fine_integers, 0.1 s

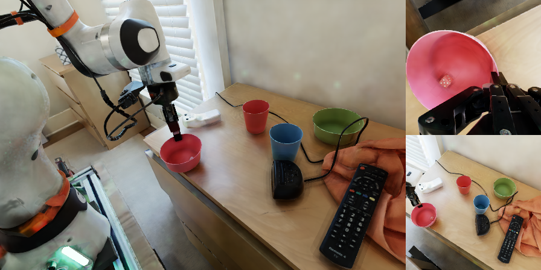R 322 104 53, -7 -17 -98, 38 91 -19, 3. Camera 136 -391 441, 38 70 -61, 79 -58 -18
32191,10395,5286,-6124,-30325,2840,268

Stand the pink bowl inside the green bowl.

33961,8814,9530,-6323,-30258,2937,0
